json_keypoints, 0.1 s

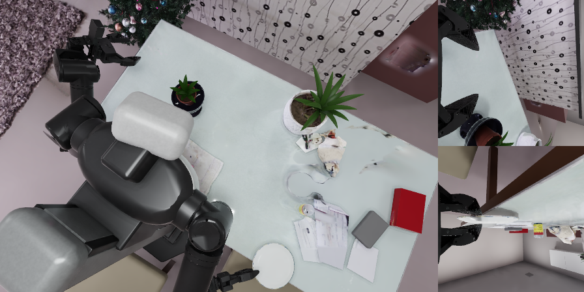R -85 -500 25, 74 -65 -18, 13 -12 98, 19. L 379 444 233, 75 -30 -59, -38 -92 -2, 92. Camera 52 -214 1199, 18 13 -97, 58 -82 0
{"right": {"points": [-173.4, -422.2, 46.4, -87.6, -498.2, 5.8, -82.3, -502.8, 44.1]}, "left": {"points": [288.5, 479.8, 303.8, 357.3, 391.8, 232.4, 400.4, 495.6, 234.5]}}

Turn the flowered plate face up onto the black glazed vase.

{"right": {"points": [-173.5, -423.5, 48.3, -86.3, -500.7, 17.8, -83.7, -503.0, 37.5]}}
